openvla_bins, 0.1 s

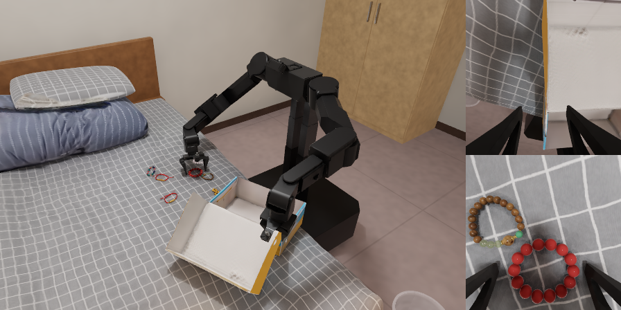R -193 83 1801, 12 96 23, -94 18 -27, 98. L 142 262 1140, -1 78 62, -86 -32 39, 49. Camera 1097, 0 -83 -56

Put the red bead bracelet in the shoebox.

128 129 129 128 128 128 252 128 128 128 128 128 128 128
